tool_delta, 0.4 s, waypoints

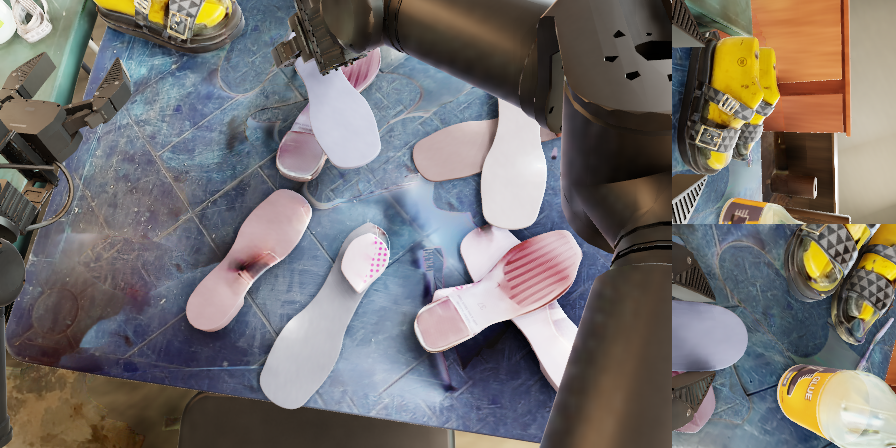R -124 619 487, -30 83 48, 91 10 40, 66. L -422 538 446, 16 26 95, 98 1 -17, 108. Camera 703, -13 94 32, 99 14 0

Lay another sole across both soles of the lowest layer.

R400385446520502480459
